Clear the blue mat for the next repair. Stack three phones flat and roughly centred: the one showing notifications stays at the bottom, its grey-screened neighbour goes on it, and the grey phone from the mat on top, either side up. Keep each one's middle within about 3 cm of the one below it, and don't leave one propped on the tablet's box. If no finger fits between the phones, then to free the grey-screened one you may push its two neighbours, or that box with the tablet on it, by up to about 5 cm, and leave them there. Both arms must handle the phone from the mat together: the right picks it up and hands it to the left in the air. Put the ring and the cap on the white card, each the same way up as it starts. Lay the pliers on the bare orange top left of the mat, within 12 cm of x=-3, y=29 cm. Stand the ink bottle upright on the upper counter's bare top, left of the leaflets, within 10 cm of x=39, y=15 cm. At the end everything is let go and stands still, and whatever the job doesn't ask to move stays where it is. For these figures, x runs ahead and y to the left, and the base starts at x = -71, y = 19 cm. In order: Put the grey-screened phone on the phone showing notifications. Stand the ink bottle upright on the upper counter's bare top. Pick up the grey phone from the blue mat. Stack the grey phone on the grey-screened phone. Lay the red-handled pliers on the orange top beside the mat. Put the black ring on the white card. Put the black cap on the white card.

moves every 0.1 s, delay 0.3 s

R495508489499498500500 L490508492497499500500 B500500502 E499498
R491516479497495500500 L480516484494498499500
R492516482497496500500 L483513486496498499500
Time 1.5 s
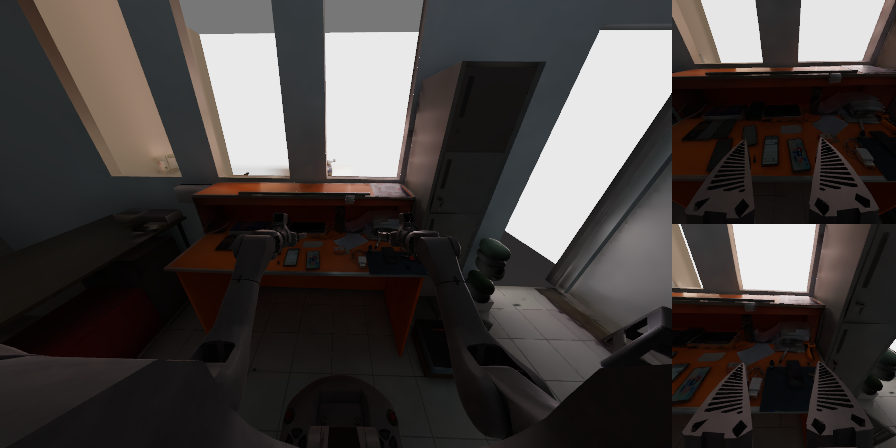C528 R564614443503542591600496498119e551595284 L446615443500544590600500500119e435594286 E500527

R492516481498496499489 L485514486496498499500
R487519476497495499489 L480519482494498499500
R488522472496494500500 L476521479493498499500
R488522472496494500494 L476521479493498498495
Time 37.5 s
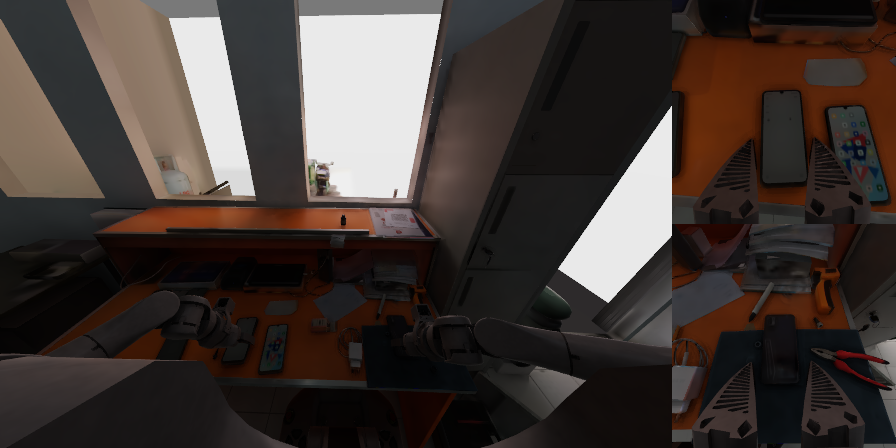C528 R566675353500588548600500501095e627569262 L412681353496593537600501509098e390566252 E500527

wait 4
R499502500499501500500
R498505501
R498504500
R499504500
R500505500
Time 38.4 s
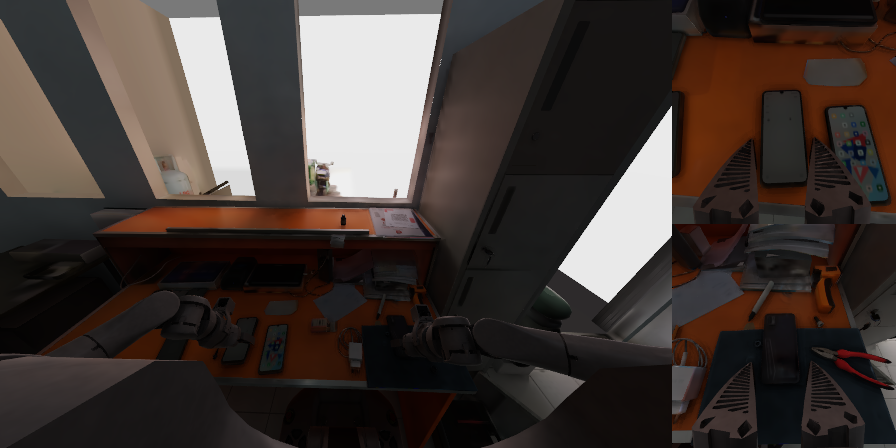C528 R565677353500588548600500500095e626570262 L412681353496593537600501509098e390566252 E500527

R500504500
R499504500
R499506500
R499504500
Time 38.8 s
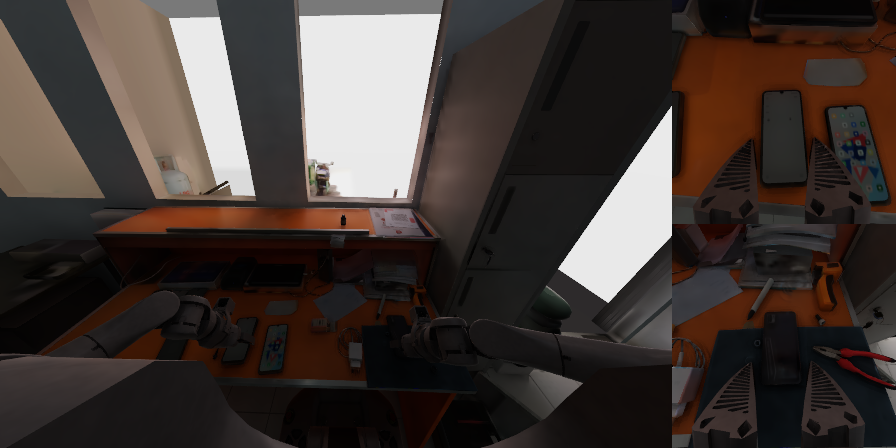C528 R565678353500588548600500500095e625571262 L412681353496593537600501509098e390566252 E500527

R499504499
R500505499
R500505499
R500505499
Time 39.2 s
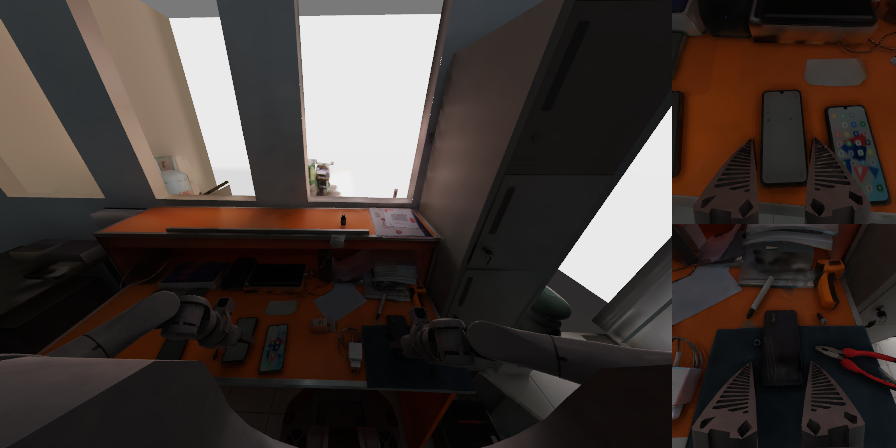C528 R565680354500588548600500500095e625572262 L412681353496593537600501509098e390566252 E500527

R500503499
hold
hold
R500499500
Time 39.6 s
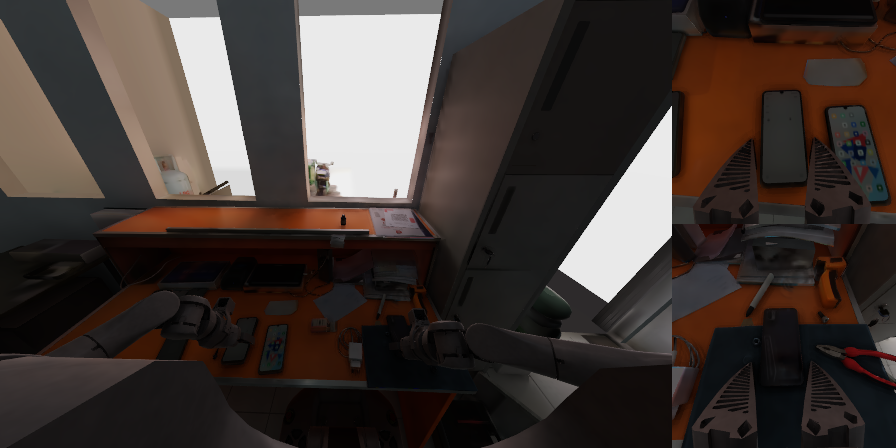C528 R565682353500588548600500500095e624573262 L412681353496593537600501509098e390566252 E500527

R500499500499500500460
R500499500499500500460
R500499500499500500460
R500499500500500500460
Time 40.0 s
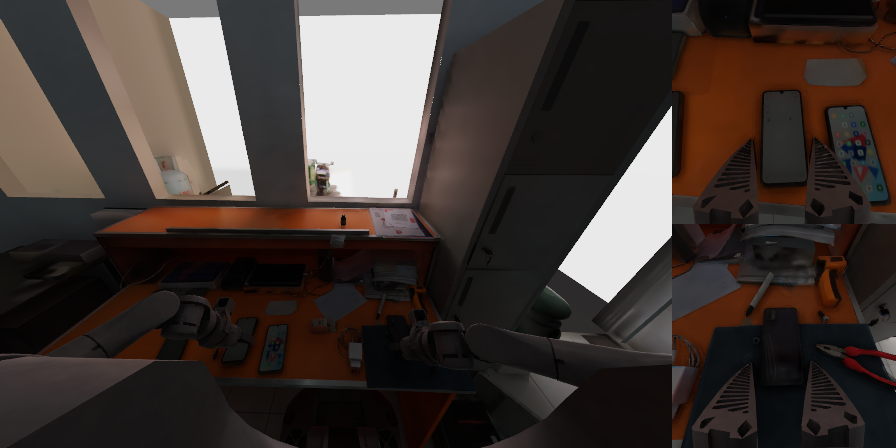C528 R565682353500588547600500500076e624573262 L412681353496593537600501509098e390566252 E500527

R500499501500500500460
hold
hold
hold
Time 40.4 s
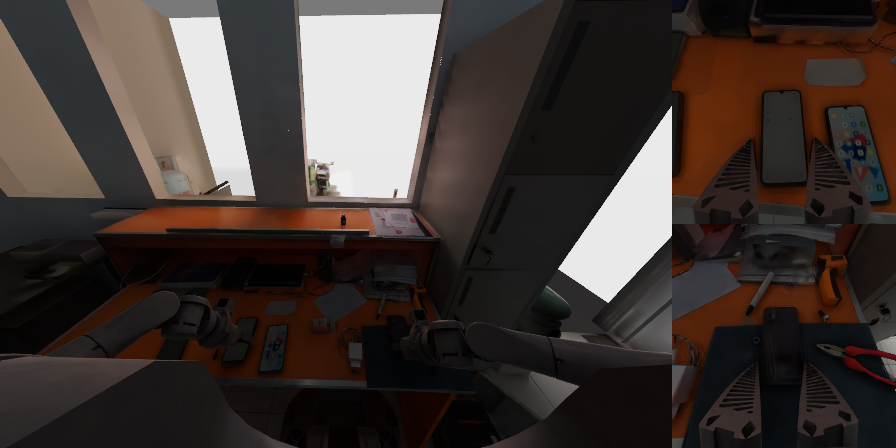C528 R565682353500588547600500500075e625572263 L412681353496593537600501509098e390565252 E500527

hold
R500484500 L501485498
R500468500 L501470496
R491463503501493500490 L509465495500507500500
R484466505501486500490 L517467494500513500500
R479478506500483500490 L523477498500516500500
R479489507500482500490 L526489501500518499500
R478494508501481500490 L525492506501518500500e493476516
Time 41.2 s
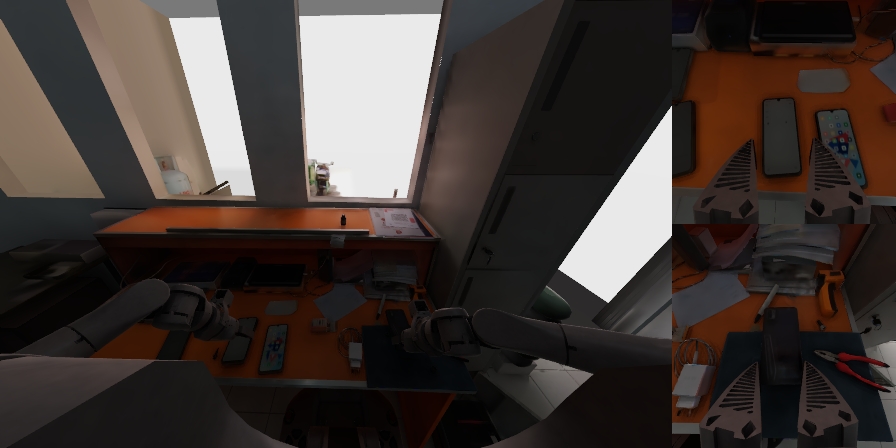C528 R561669354496588546600500509075e627568265 L416668353500592538600500501098e387561252 E500527

R478496508501481500490 L523491507502518500500e494476518
R477497506500481500490 L520488511503517500500
R478496506500482500490 L523490509502517500500
R478496506500482500490e492507513 L525489509502518500500
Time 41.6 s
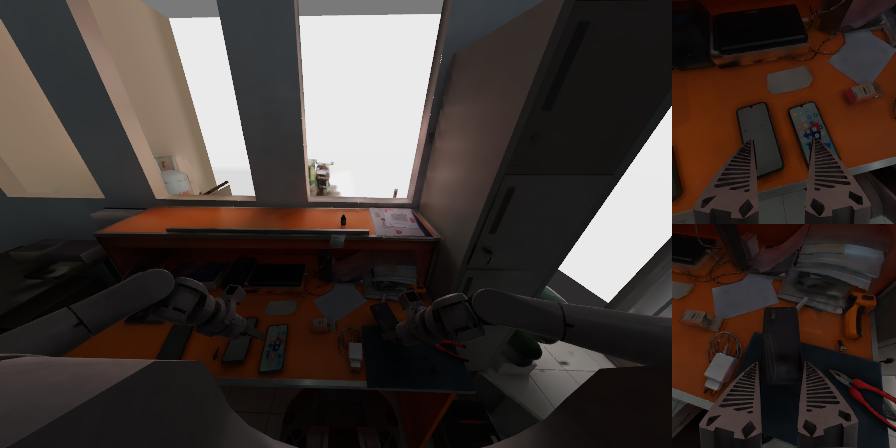C528 R552666356483588544594500535075e627566269 L428665354511592537597498475098e385554256 E500527

R477497506500482500490e490507514 L524488510502518500500
R476499503500482500490 L524488511502518499500
R476497504500481500490 L525487512502517499500
R477495506500481500490 L525486513503517499500
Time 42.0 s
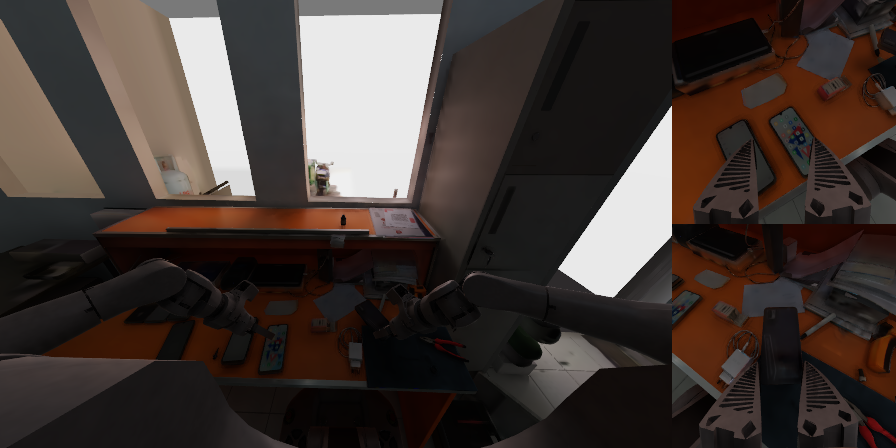C528 R543664359472588538581500558075e624567275 L438663355521592534587498451098e385549263 E500527

R477495507500482500490 L526487512503518499500
R477495507501482500490 L526487512503518499500
R476494508501482500490 L526486513503517499500
R476494508501482500490 L527487513502517498500
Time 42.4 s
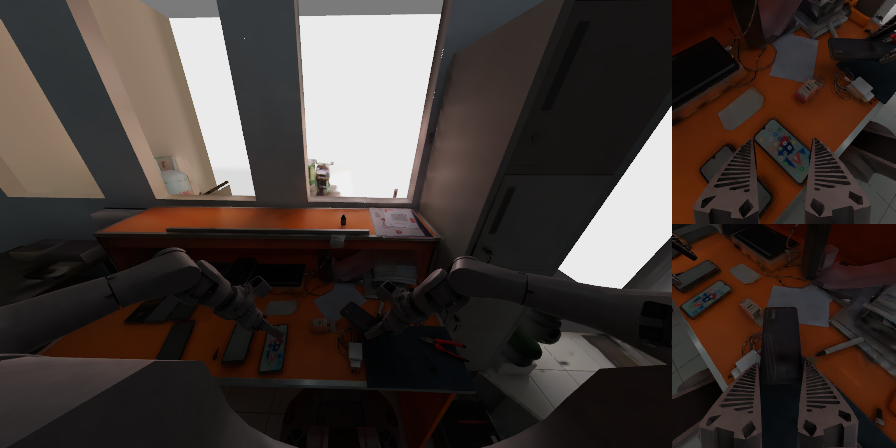C528 R534663360463588529562501578075e620567282 L449661357530591528571497430098e386547270 E500527

R475493509501481500490 L528487512502517498500
R474492509501481501490 L528487513503517498500
R474491510501482501490 L528488512503517499500
R475492510501482501490 L527488511502517499500
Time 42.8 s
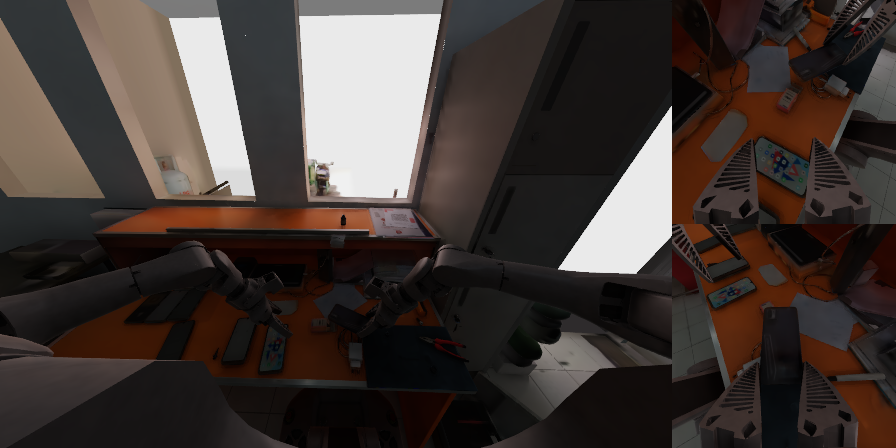C528 R525663361457589518539501592075e615566291 L459658360538590520551497414098e388547278 E500527

R475493509501481501490 L528488511502517498500
R484495506501489501490 L517491510502510498500
R486495505501491500490 L515492508502509499500
R487498502500489500490 L515495504501511500500
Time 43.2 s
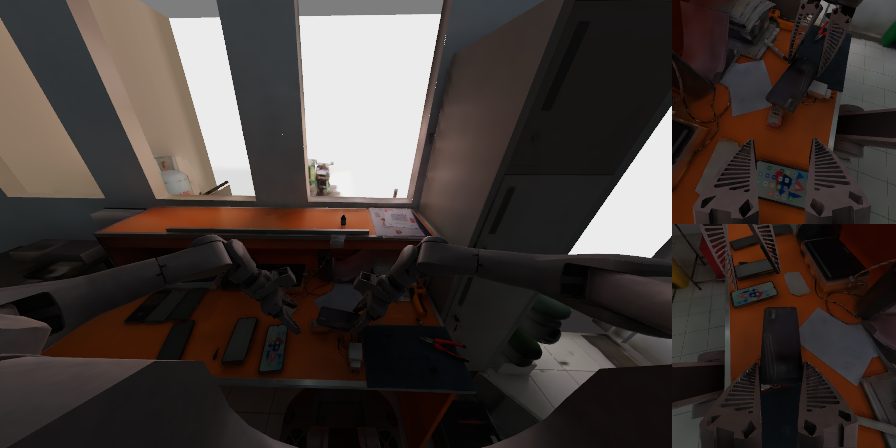C528 R516661364453588506514501599075e609564299 L470655362543589511528498404098e392548285 E500527

R485497503500489500490 L518493506501510499500
R491498503501493500490 L511495506501506499500
R496499501e496503500 L509496504501505499500
L508498502501506500500
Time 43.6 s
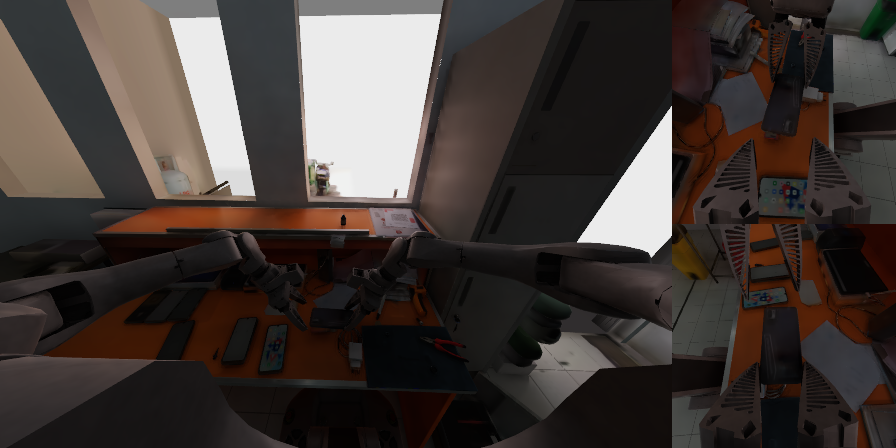C528 R511659366453588500501501600075e605563304 L476653364546589506515499401098e395548291 E500527

R500502496 L508497502501505500500
R500502497 L507497502501504500500
R500502497 L506498502500504500500
R500501498 L506498502500504499500
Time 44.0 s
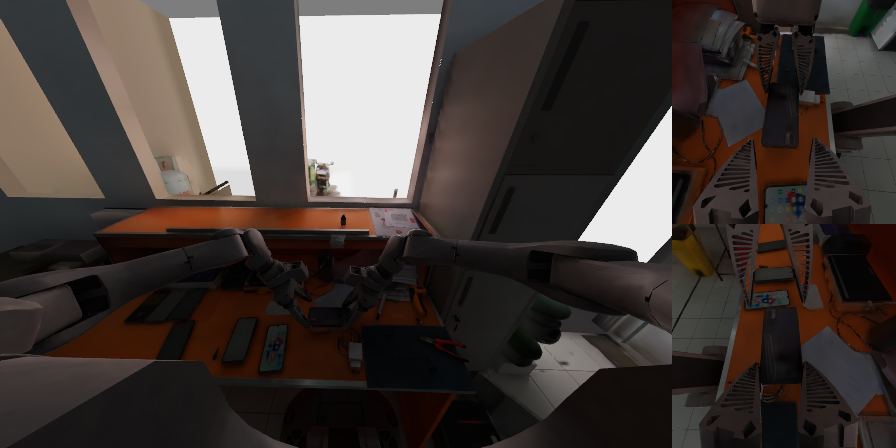C528 R510659367453588500499500600075e603563305 L479652365547588504508500400098e397549294 E500527

R500501498 L506497503501504499500
L504499501501503500500e503493507
L502499501e501493505
L500495505
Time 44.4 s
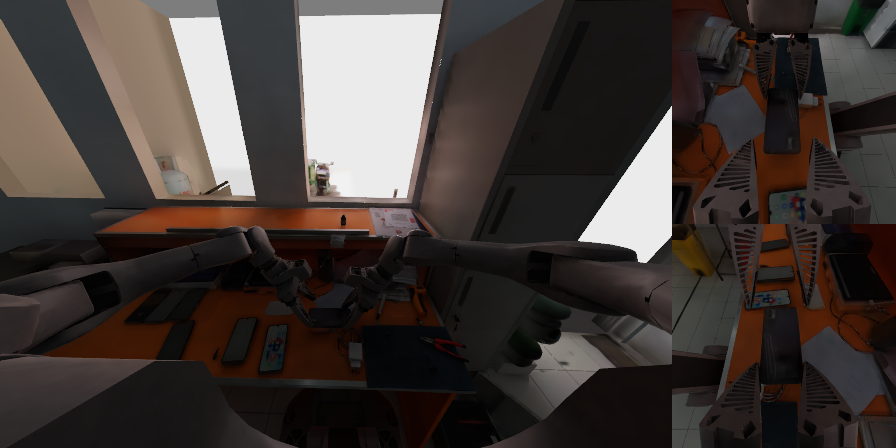C528 R510659366453588500499500600075e603563305 L481652366547588502503501400098e399548296 E500527

L500498502
L500499502
L500499501
hold
